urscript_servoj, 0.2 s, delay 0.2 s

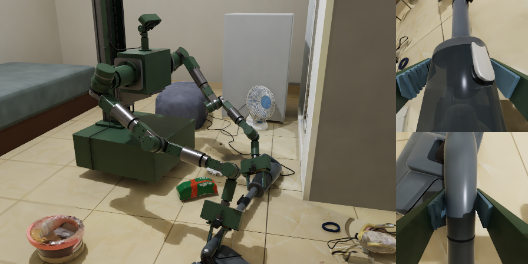R joints 155 -76 -109 -20 -8 85 88, 703 -585 68, -9 -51 -86, -100 6 6, 38. L joints -134 -106 140 -28 -70 35 96, 734 -74 62, 26 -71 -66, -90 7 -43, 80. Torso joints 78. Base. Camera 1081 -1609 918, -37 86 -34, 92 40 0
servoj([2.7005, -1.3219, -1.9011, -0.3407, -0.1394, 1.4915, 1.5446]) # right
rq_move(143) # right
servoj([-2.3326, -1.8426, 2.4388, -0.4903, -1.2187, 0.6044, 1.6718]) # left
rq_move(17) # left
set_torso([0.078])
set_base([0.000, 0.000, 0.0000])

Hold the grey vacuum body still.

servoj([2.7059, -1.3222, -1.9012, -0.3136, -0.1369, 1.4685, 1.5447]) # right
rq_move(203) # right
servoj([-2.3407, -1.8585, 2.4226, -0.4549, -1.2320, 0.6018, 1.7099]) # left
rq_move(78) # left
set_base([0.000, 0.000, 0.0018])
